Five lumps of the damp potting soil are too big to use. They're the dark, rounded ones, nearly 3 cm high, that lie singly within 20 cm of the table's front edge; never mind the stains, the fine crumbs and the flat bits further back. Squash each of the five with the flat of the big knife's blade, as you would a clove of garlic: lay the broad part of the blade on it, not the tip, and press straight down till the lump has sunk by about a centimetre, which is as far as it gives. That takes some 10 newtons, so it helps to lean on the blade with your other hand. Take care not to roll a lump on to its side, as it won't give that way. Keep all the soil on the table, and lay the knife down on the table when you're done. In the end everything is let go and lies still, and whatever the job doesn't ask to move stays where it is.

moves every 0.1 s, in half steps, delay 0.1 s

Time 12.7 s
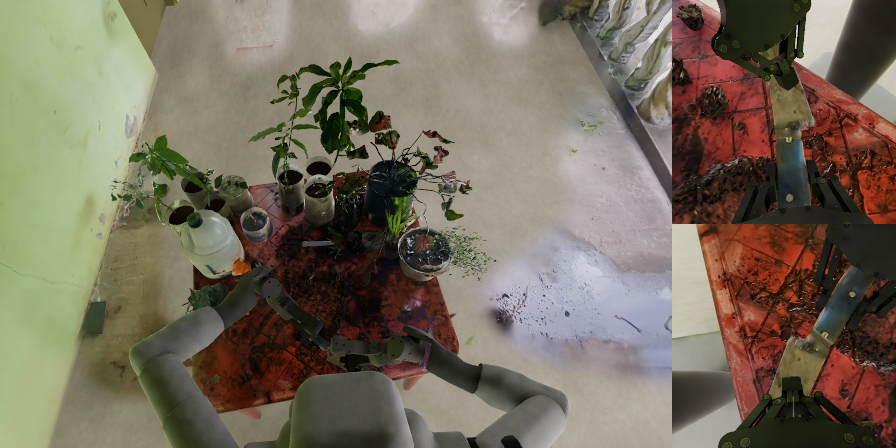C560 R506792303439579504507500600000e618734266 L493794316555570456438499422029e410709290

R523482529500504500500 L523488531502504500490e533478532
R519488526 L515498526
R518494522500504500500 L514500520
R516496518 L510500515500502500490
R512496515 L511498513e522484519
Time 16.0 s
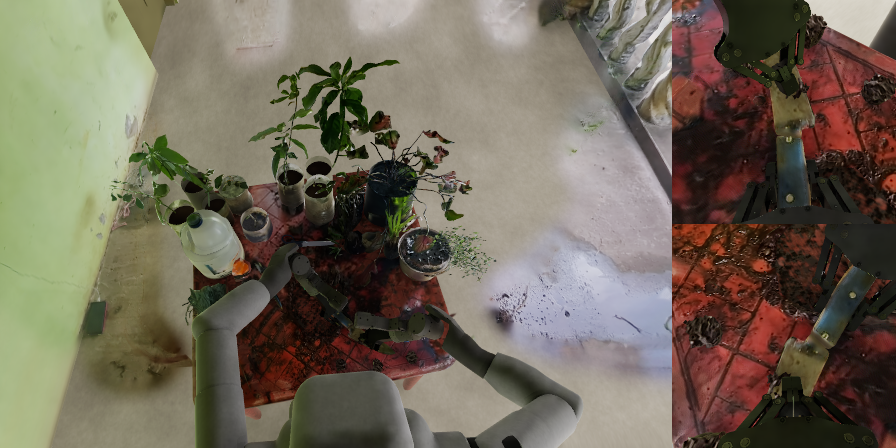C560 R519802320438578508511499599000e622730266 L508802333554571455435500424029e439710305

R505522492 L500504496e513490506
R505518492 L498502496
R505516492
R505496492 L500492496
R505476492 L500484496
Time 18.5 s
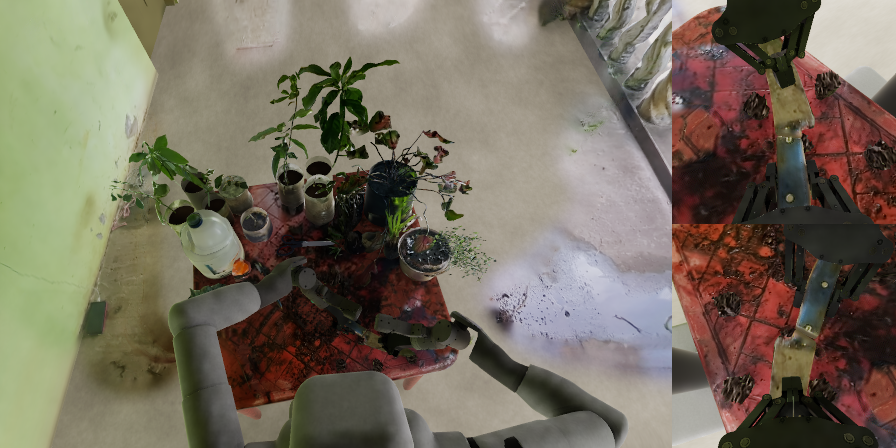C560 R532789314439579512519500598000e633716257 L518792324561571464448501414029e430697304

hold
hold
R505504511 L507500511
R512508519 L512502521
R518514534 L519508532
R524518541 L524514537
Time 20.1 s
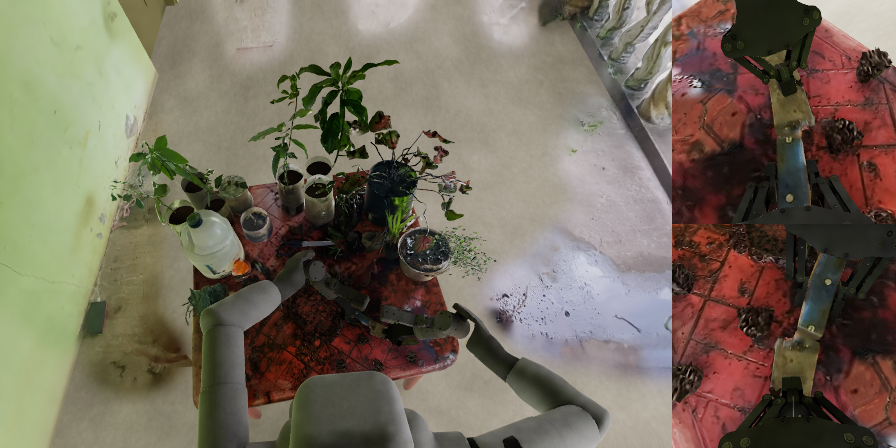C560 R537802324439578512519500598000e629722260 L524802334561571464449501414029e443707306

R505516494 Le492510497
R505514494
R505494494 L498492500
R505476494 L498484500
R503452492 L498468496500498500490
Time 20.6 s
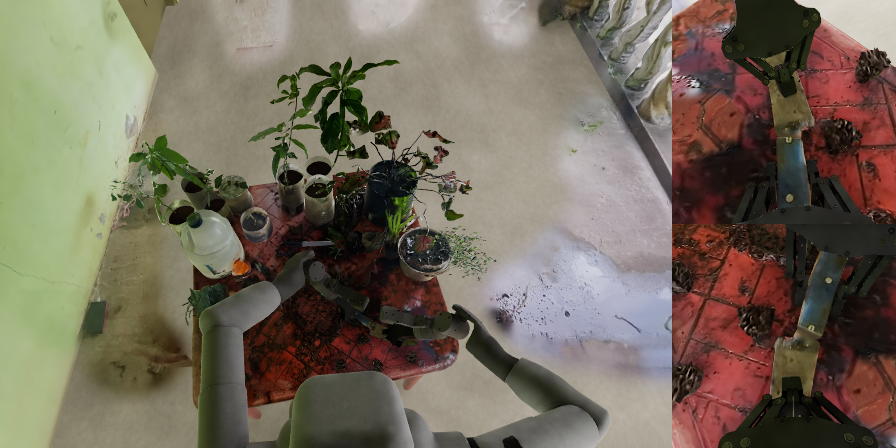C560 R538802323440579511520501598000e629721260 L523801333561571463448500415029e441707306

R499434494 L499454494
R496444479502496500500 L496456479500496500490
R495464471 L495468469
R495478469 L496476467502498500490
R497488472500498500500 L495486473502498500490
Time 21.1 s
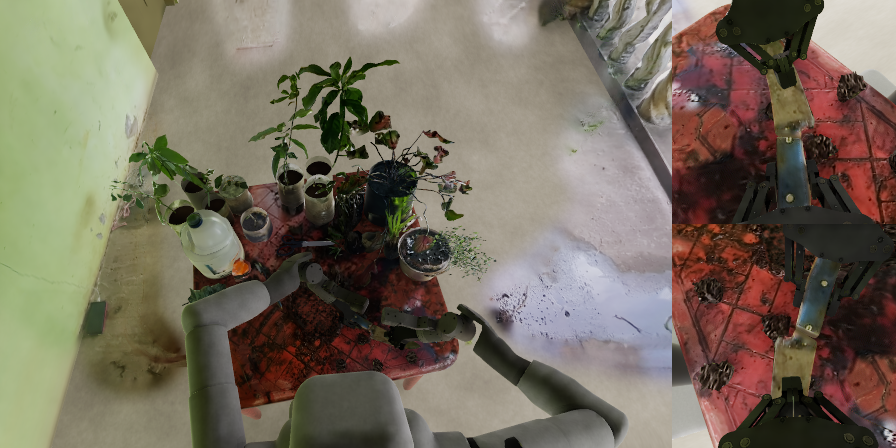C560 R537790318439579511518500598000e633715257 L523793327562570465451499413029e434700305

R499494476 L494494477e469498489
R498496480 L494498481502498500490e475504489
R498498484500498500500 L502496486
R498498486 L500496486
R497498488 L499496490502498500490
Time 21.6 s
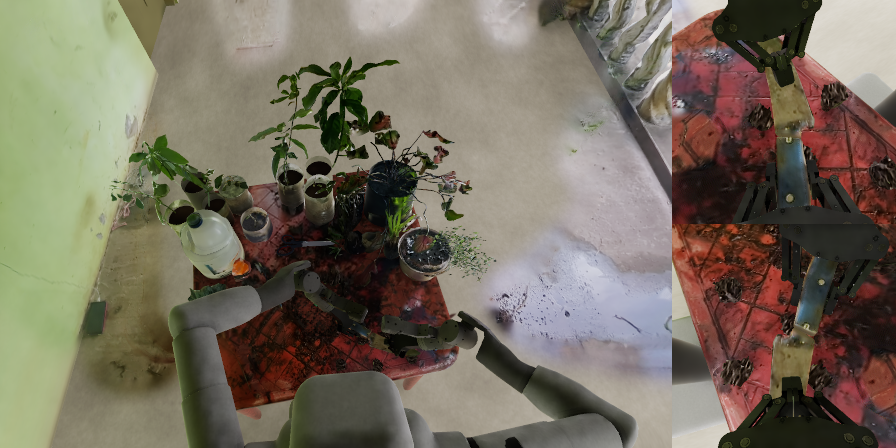C560 R537789313439579510517500599000e634713255 L522792322562570466452499412029e428699303

R497500490 L498498496
R499500490500498500500 L498498496
R499500488 L496498496
R499500492
R498502496
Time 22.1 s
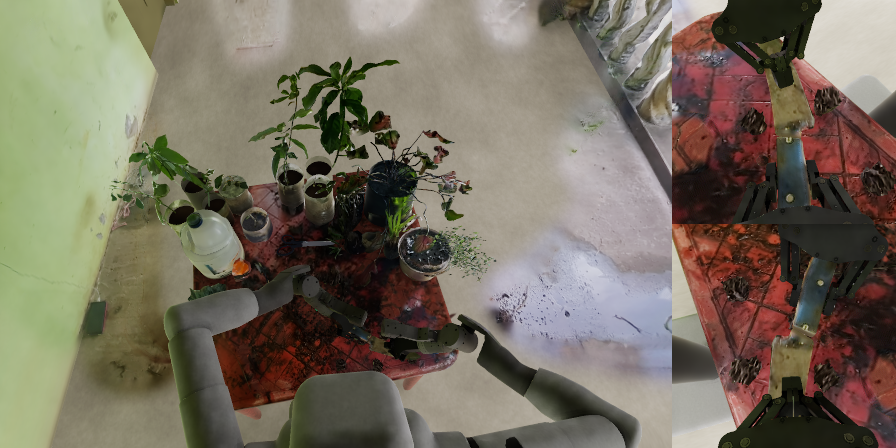C560 R537789311439579510517500599000e635712255 L521792320562570466453499412029e427698303

L500500504
L500500504
L502498504
hold
hold
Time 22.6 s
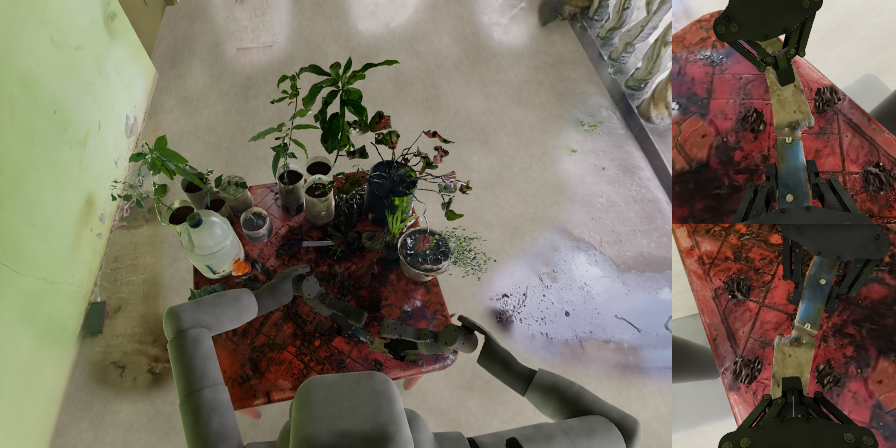C560 R537789311439579510516500599000e635712254 L521792320562571467453500412029e426698302

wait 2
R493502487 L493502487
R487506474 L487504472
R477514457 L479508457
R473520449 L473512451
R475528449 L475520455
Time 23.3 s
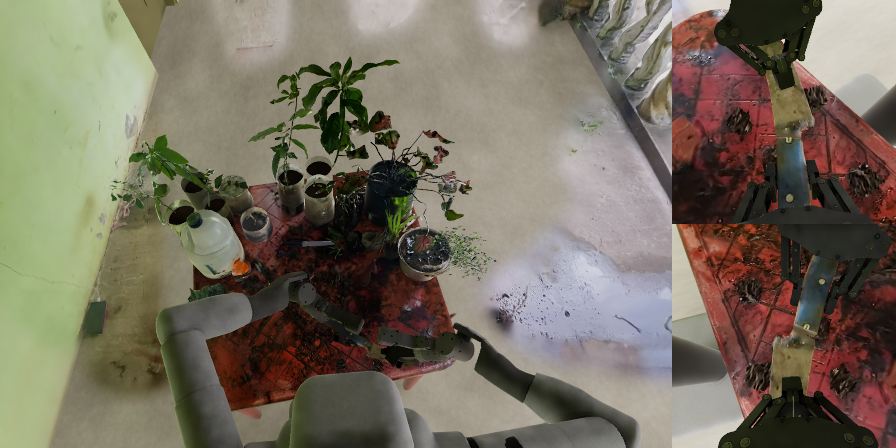C560 R533791304440579511517499599000e635713253 L517794313563571467453500412029e422699301

R481534458 L480526462
R488536477 L490530477e489524491
R495536491 L498532486e497528494
R500534500 L502524496
R500530498 L500522498
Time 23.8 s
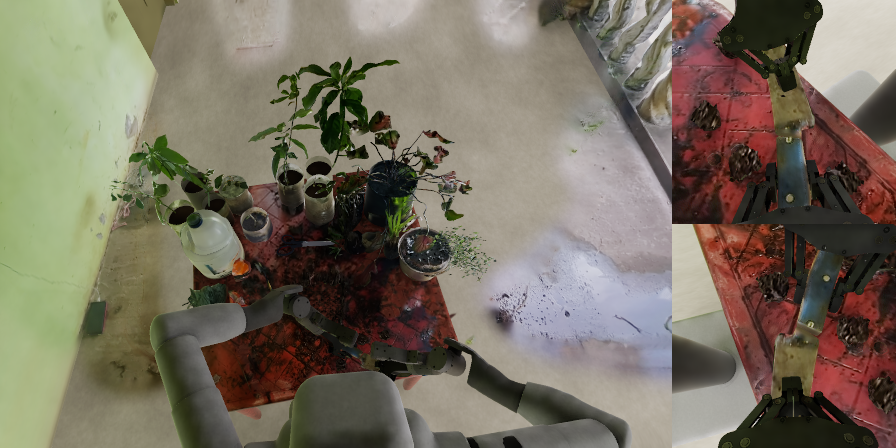C560 R530800299439579510516500599000e633717252 L515800309562571467453500412029e419702298

R502526498 L502516498
R504524496 L502510498
R504520496 L502504498
R504516496
R506514497
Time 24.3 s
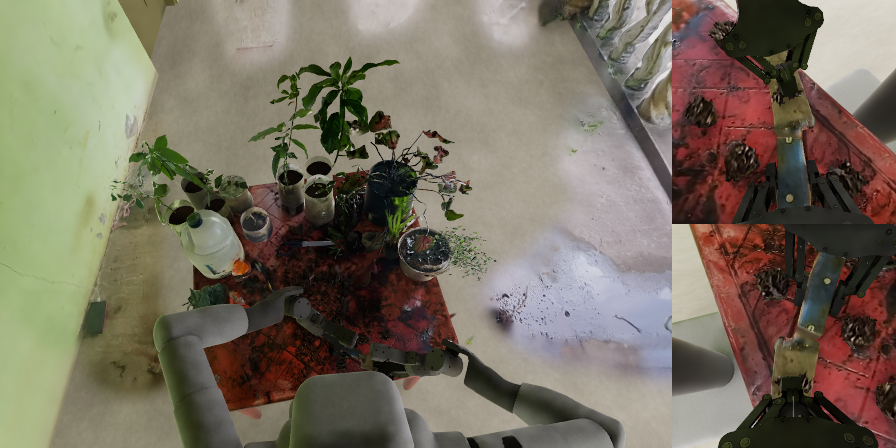C560 R529803299438578510516500599000e632719252 L515803309562571467453500412029e420703299

R508514497
R508494497 L500492498
R509476495 L500484498
R512452497 L504468496500498500490
R510436501 L508454497500494500490
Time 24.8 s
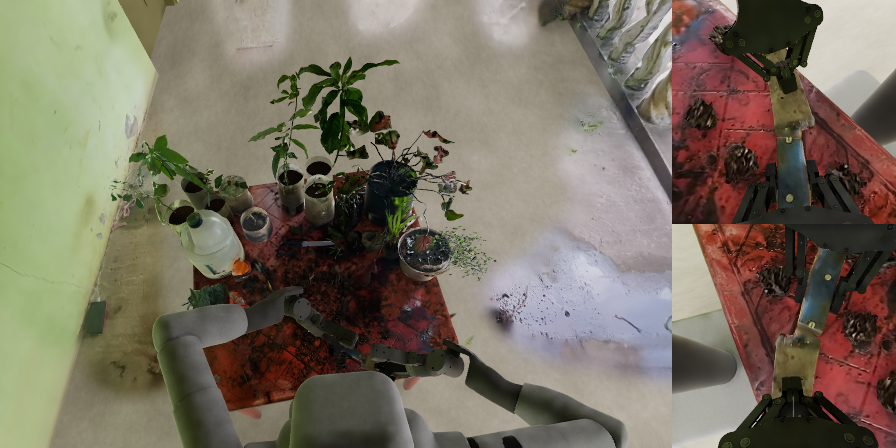C560 R530799298439579509516501599000e634715252 L515800308562571467454500411029e419702298

R530442501502502500500 L527454491500488498490
R544454499502504500500 L540462484500482498490
R559476494502506498500 L549476473500480500490
R563488491500508498500 L553486472500478500490
R543498493498506498500 L535492478500488498490e497522494
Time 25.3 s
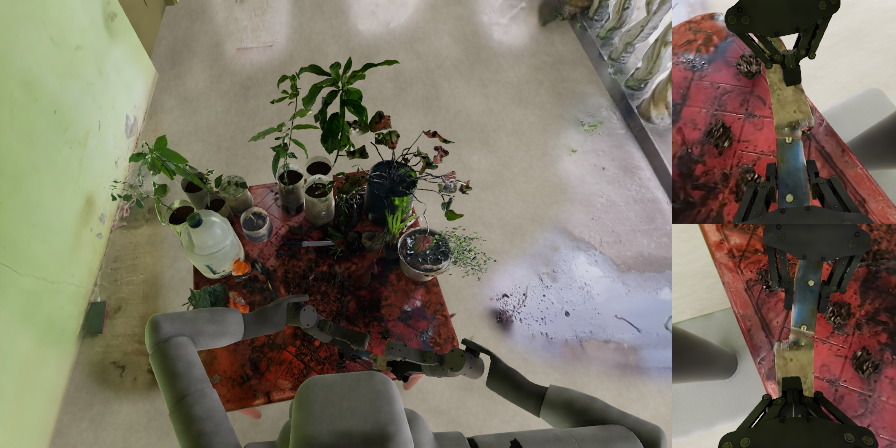C560 R541789297439578513521500598000e639699249 L525793305567571479470501405029e417700297

R537500494500504498500 L531496475498490498490e497528494
R537498494 L534498482498484500490
R541504492498504498500 L537496476498486500490
R525504497 L522498482500494500490
R521502496 L518498486500496500490
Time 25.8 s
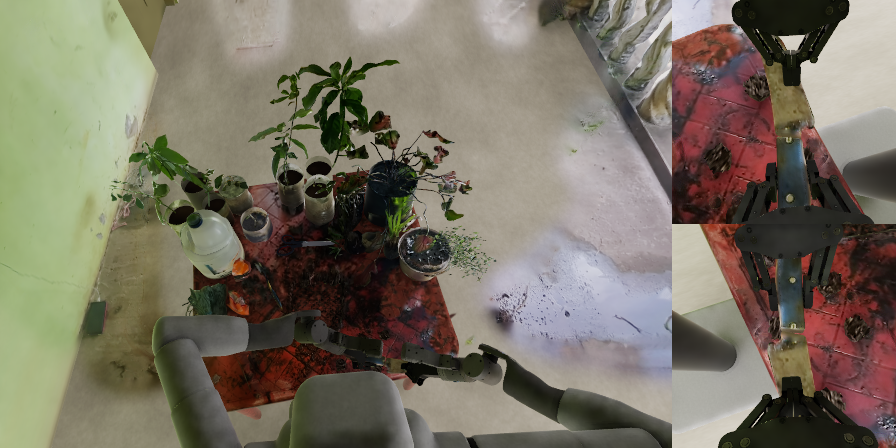C560 R549789296440579515524500597000e640688247 L532792301569571486479500402029e418705297

R521500496500504500500 L517498490500492500490
R525502497 L520498486498494498490
R519502496 L515498488498496498490
R516502498 L513498491500494500490
R516500498500502500500 L513498491
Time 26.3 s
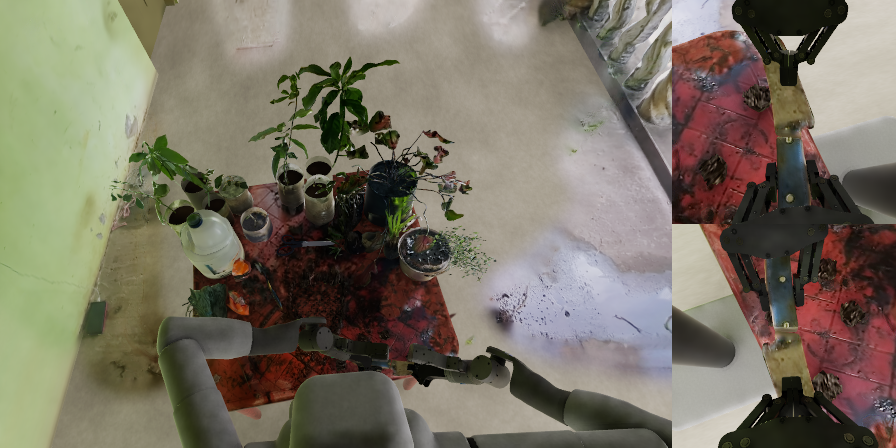C560 R553789296440579516525500597000e640683247 L536792299570571491486501401029e419708297

R512500497 L509498491
R510502497 L509498493498496500490e500514496
R510502497498502498500 L511498493e501516494
R508500499 L507498493
R504500500 L502498496
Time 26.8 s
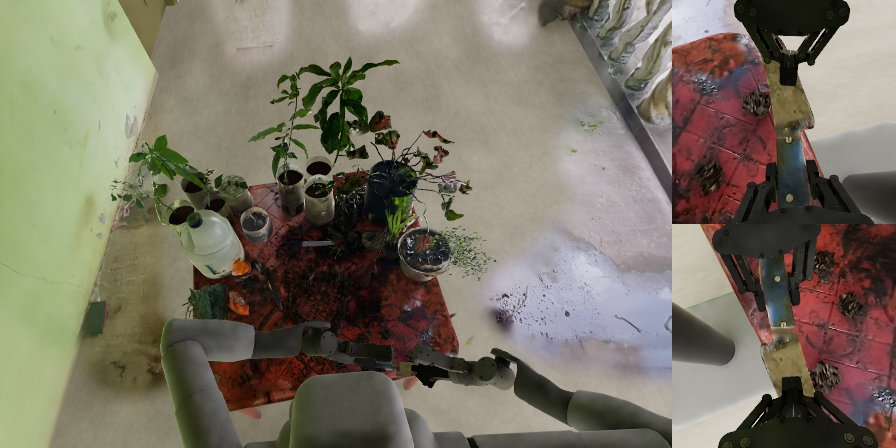C560 R556789295441579516527500596000e639681247 L538792298570571491488500401029e420710297

hold
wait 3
R503502512 L503498510502498502490
R503506525 L504498523502498504490
R504512541 L506502537501498506490
R505516549 L507504547501498508490
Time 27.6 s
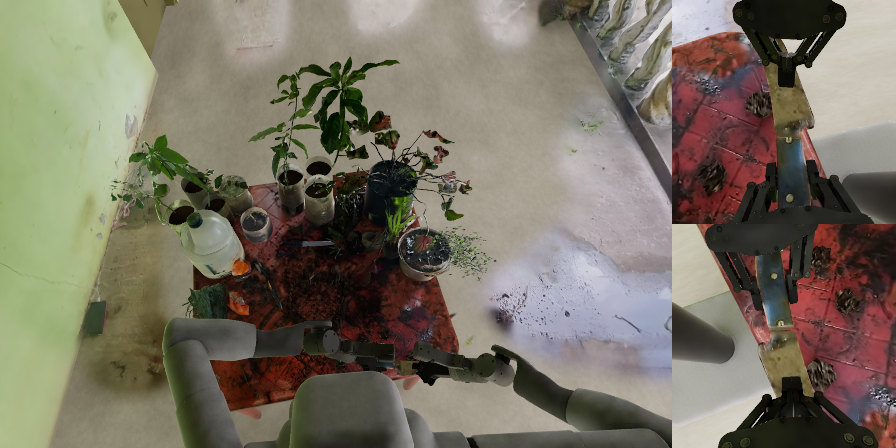C560 R556791298441579515527501596000e639685247 L538793301568573492489500401029e421710298

R505524547 L507512543501498506490
R506532539 L506520537501498506490
R502536522 L502526520
R501534510 L500530504
R500532502 L498528496e503522494
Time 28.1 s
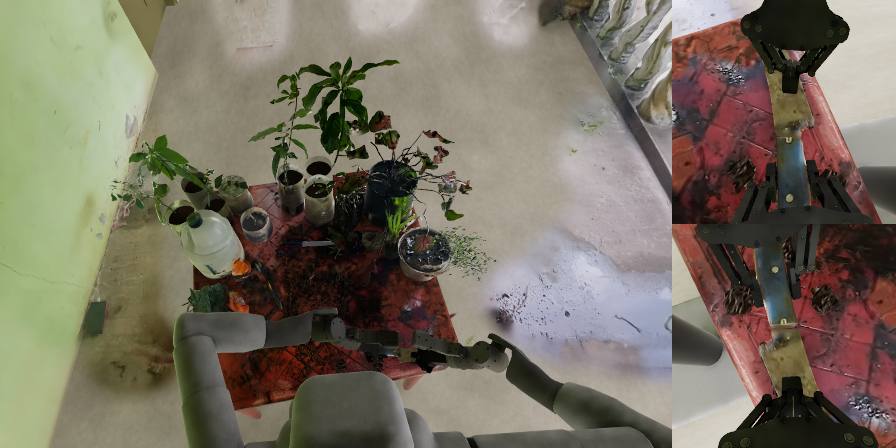C560 R557798306441579516527500596000e639696248 L540797308565575494490500400029e426710300

R500530498 L498526498e501522494
R500524496 L500516498
R500520496 L500512498
R501518494 L500506498
R503516494
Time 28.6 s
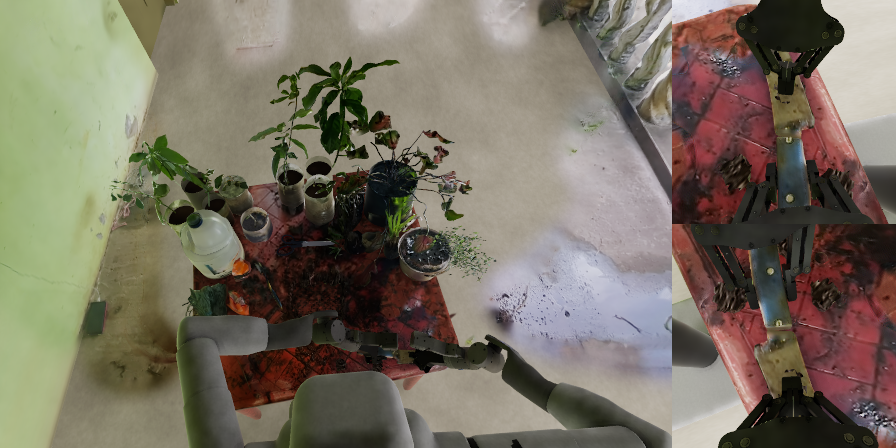C560 R557803307441579517527500596000e639700248 L539801308565576494491500400029e426713299

R503512494
R505510494
R505492492 L500492498
R505476492 L500484498
R506454497 L498468504
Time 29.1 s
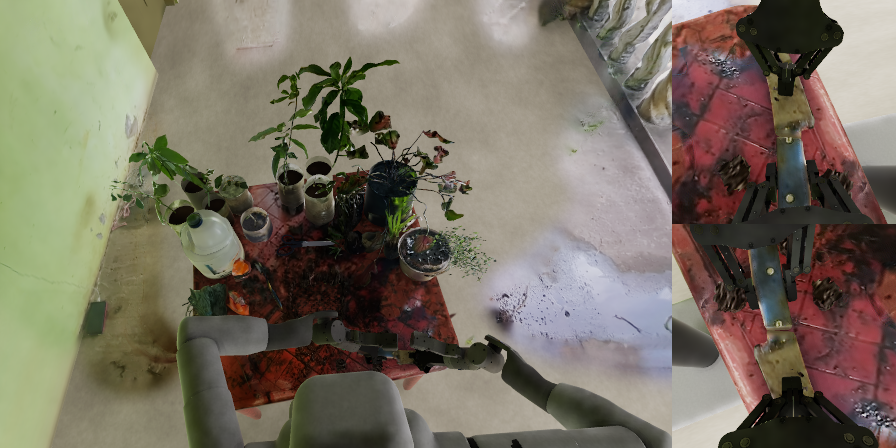C560 R557801305441579516527501596000e639698248 L540800307565576493490500400029e426713299

R506438505 L496456514
R519436510 L492458535502502496490
R531440511 L487468549
R537440514 L481484560
R533436514 L483494559502500498490
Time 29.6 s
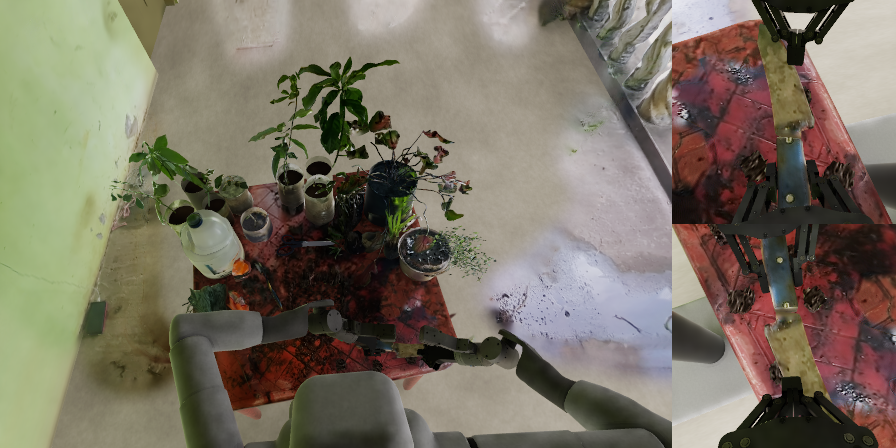C560 R563786307441579516527501596000e639683247 L537792314566574492489499401029e424709300

R529440511 L486498551e496506496
R529440511 L484500553500500498490e496508496
R533436512 L486498551
R529446513 L485500549500498498490
R533466514 L486498553500500496490
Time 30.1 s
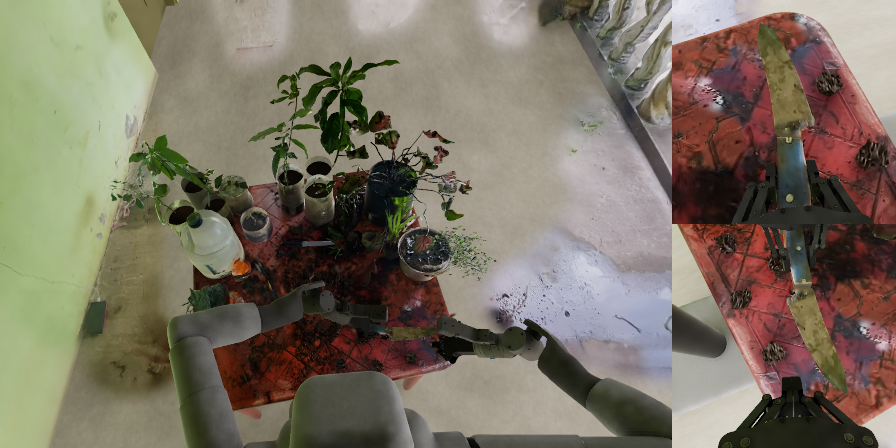C560 R570772309441579516527501596000e637669244 L534792326568573491488499401029e424709300

R539476514 L483498565
R546488517 L480498568502500496490
R545496515 L483496563
R545500515 L487506543
R545500515 L493514525
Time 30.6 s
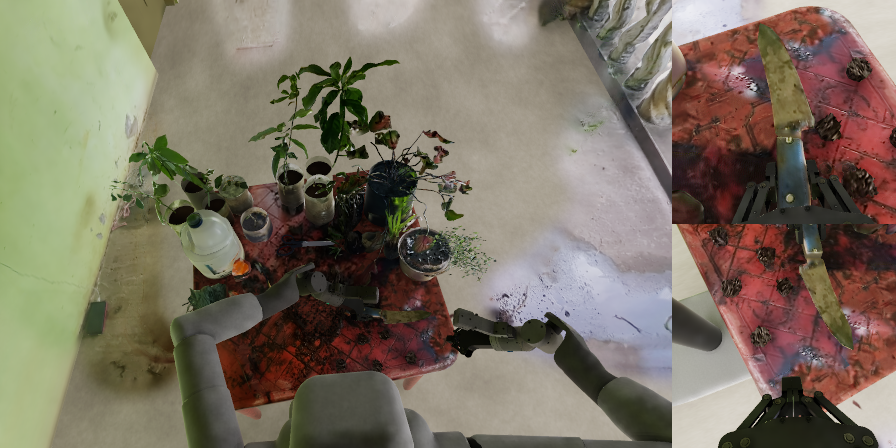C560 R580769312441579516526501596000e636665242 L530793339570571491487500401029e427710301

R545500515 L497526510e508524497
R545500513 L498538502e509530495
R541500513 L502534500
R535502512 L500526502
R527502509 L498522502
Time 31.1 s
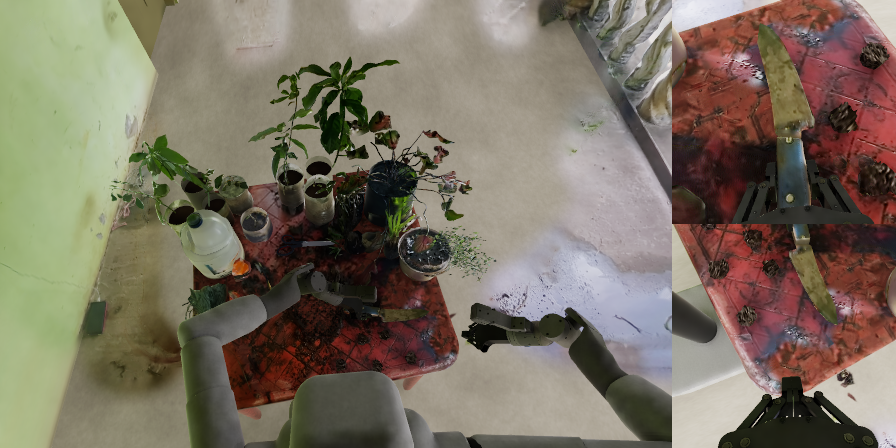C560 R590769315441579516527501596000e636666242 L530799340570571491487500401029e429714300

R515500506 L498516500
R514500504 L498510500
R514500504 L498508502
R515500506e505514492 L498508502
R513500506e505514492 L500508502
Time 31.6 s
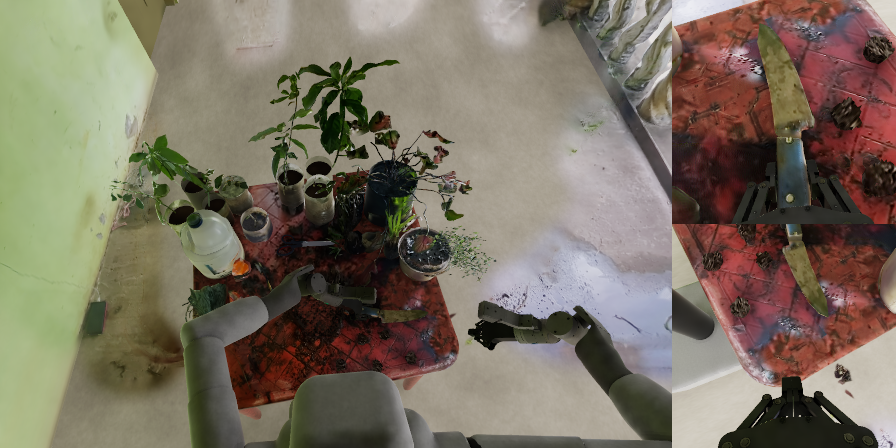C560 R594769316441579516527501596000e637667242 L530802340570571490487500401029e430715300

R511498507 L500508502
R511500505 L498510502
R510500503 L498510502
R506500503 L498506502
hold
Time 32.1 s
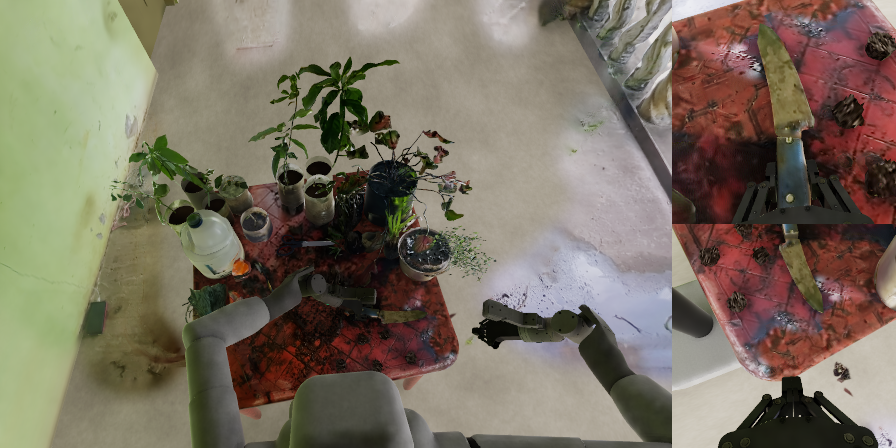C560 R597769317441579516527501596000e637668242 L530804340570571490487500401029e431716300

hold
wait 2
L498502502500500500524
L500500502500500500524
L500500500500500500521
L500500498500500500505
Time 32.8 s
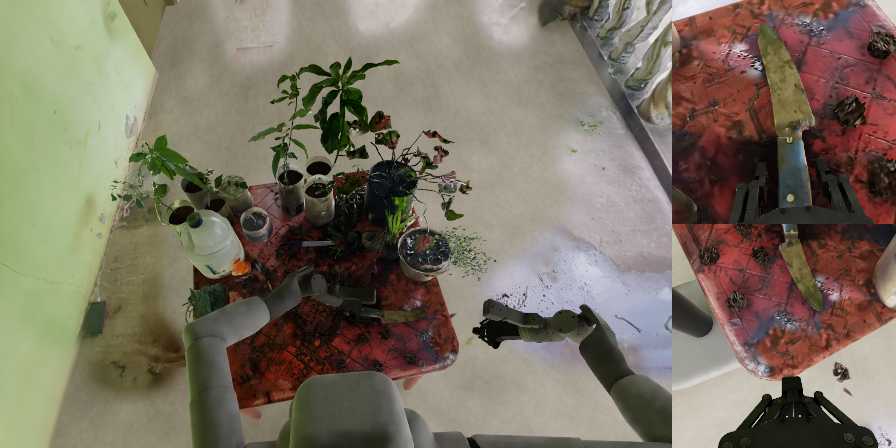C560 R597769317441579516527500596000e637669242 L530804340570571491487500401051e431716300

hold
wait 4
L496490502
L494480501
L487450505
L481424506
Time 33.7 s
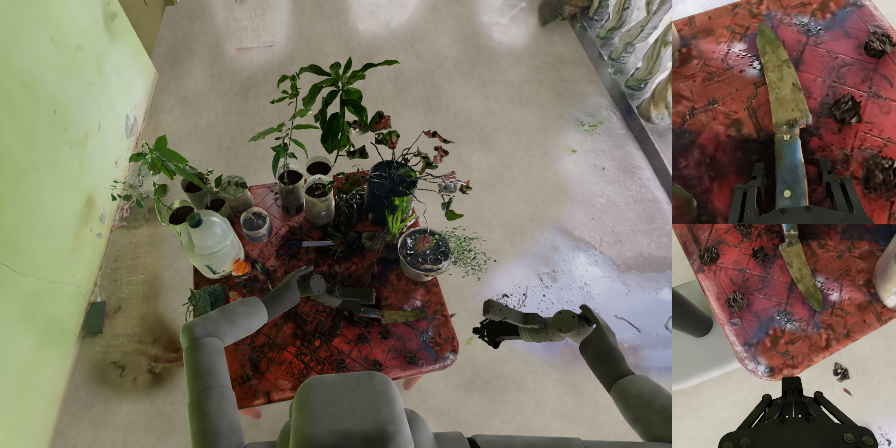C560 R597769317441579516527500596000e637669242 L528800339570571490487500401051e428713300

L479412510
L479414506
L487436505e473480491
L493458505e483494492
L500482500
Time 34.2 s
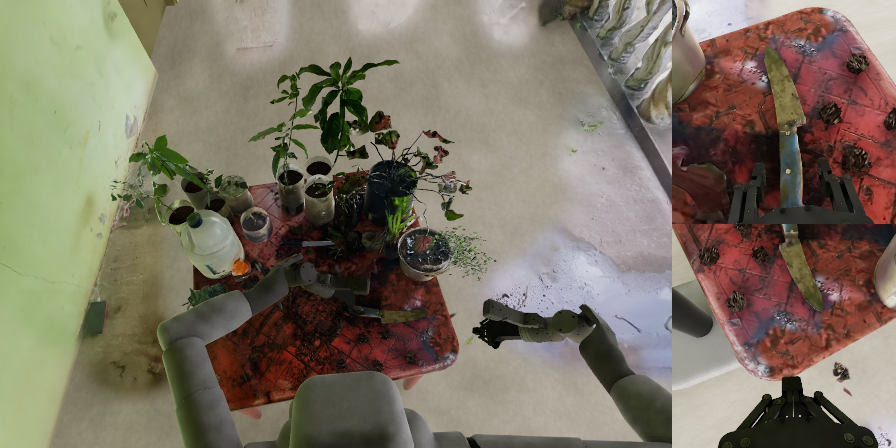C560 R597769317441579516527500596000e637669242 L524783341570571491487500401051e421706299

L500494498
hold
hold
hold
hold
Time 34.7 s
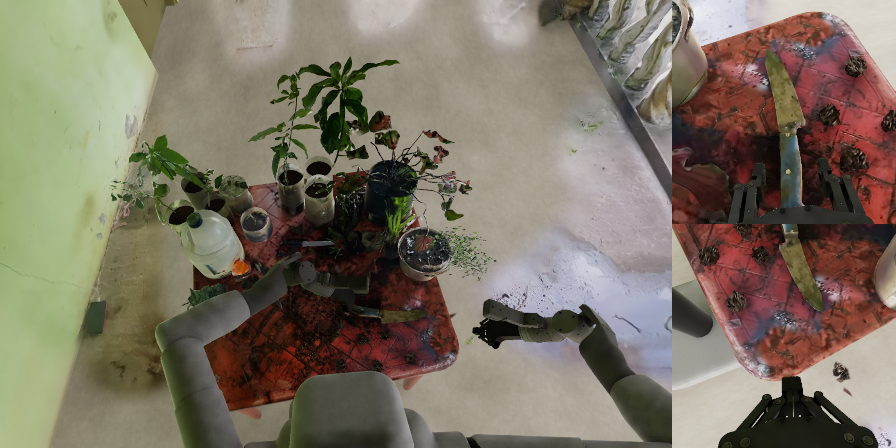C560 R597769317441579516527500596000e637669242 L524783341570571491487500401051e420706298

hold
hold
hold
hold
hold
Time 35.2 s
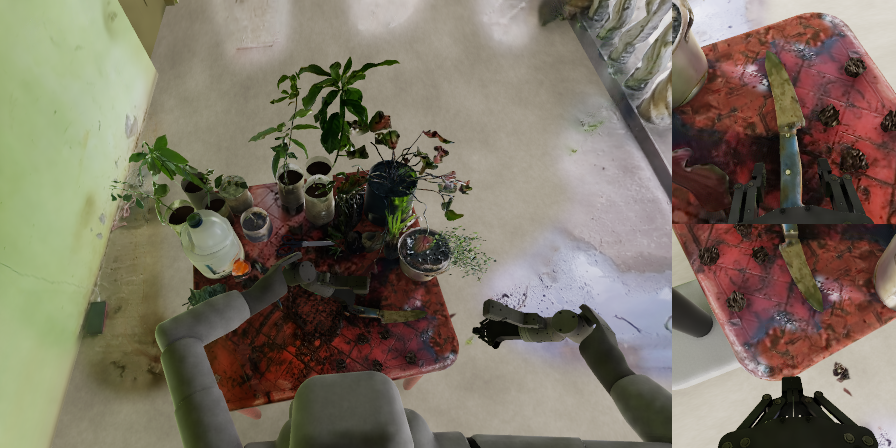C560 R597769317441579516527500596000e637669242 L524783341570571491487500401051e420706298

hold
hold
hold
hold
hold
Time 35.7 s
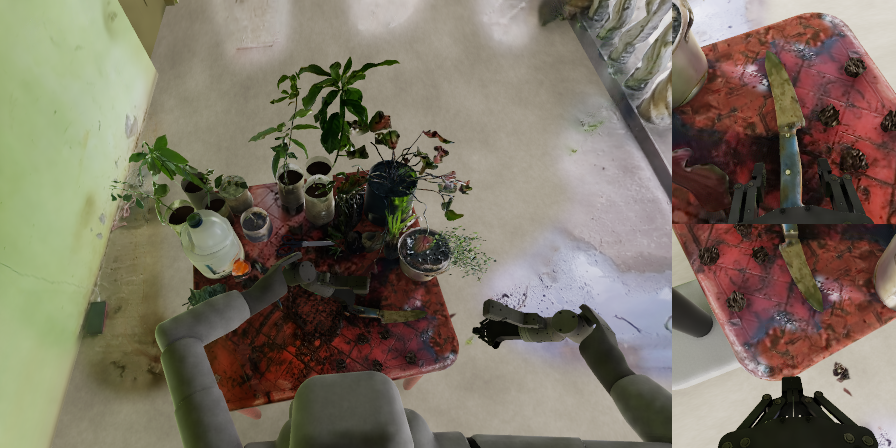C560 R597769317441579516527500596000e637669242 L524783341570571491487500401051e420706298

done
